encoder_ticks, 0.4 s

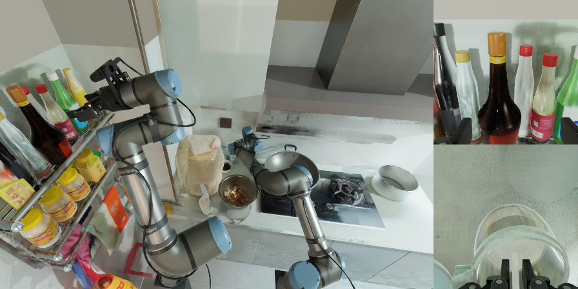R joints -61 -145 -47 -83 76 -52, 806 -96 65, 5 -24 -97, 99 -15 9, 16. L joints -53 -67 -55 -87 144 -24, 134 510 916, -5 96 -26, 100 5 1, 87. Camera -345 25 1255, 73 10 -67, 14 -99 0
1349,393,1515,1101,2912,1456,16,1441,1285,1423,1063,3686,1775,87

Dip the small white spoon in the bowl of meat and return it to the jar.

1361,440,1452,1164,2880,1476,16,1441,1285,1423,1063,3686,1775,87
